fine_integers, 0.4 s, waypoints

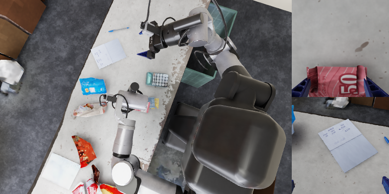R 436 -310 233, 78 24 -58, 29 -96 0, 103. L 414 -26 46, 25 5 -97, 17 -99 -1, 64. Camera 285 -13 921, 4 -10 -99, -93 -37 0
43575,-31024,23348,-26472,-3881,-13716,10340,41401,-2632,4569,-30779,-2555,-3955,6377

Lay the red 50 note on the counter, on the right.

43575,-31024,23348,-26472,-3881,-13716,10340,41524,-2838,5768,-30882,-2299,-4138,3956
